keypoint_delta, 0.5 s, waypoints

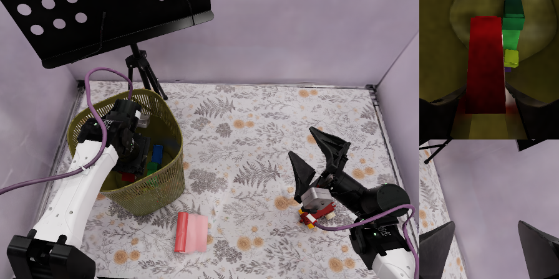R 204 568 298, -77 -12 63, 32 -93 21, 86. L -219 717 301, -7 97 25, 99 11 -12, 33. Camera 873, -1 87 48, 100 1 0

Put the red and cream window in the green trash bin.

R500500500498504499501496501 L495555500444502472509506462
